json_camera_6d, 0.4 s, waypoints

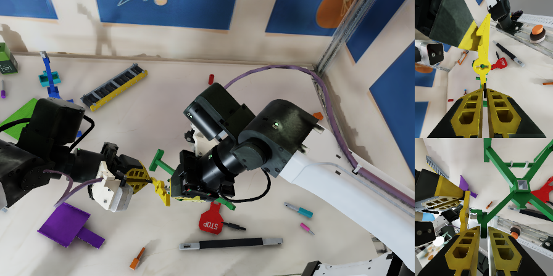R -49 105 503, -60 52 61, 80 28 54, 10. L -124 81 534, 80 27 53, -37 92 9, 3. Camera 699, 12 -53 -84
{"right": {"position": [-0.049, 0.105, 0.503], "rotation": [-0.113, -0.805, 0.582, 0.795, 0.278, 0.539], "gripper": 0.010}, "left": {"position": [-0.124, 0.081, 0.534], "rotation": [0.469, 0.271, -0.840, -0.369, 0.925, 0.092], "gripper": 0.003}}

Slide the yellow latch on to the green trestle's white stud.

{"right": {"position": [-0.048, 0.106, 0.505], "rotation": [-0.119, -0.804, 0.582, 0.799, 0.270, 0.537], "gripper": 0.000}, "left": {"position": [-0.120, 0.085, 0.534], "rotation": [0.486, 0.269, -0.832, -0.373, 0.924, 0.081], "gripper": 0.000}}
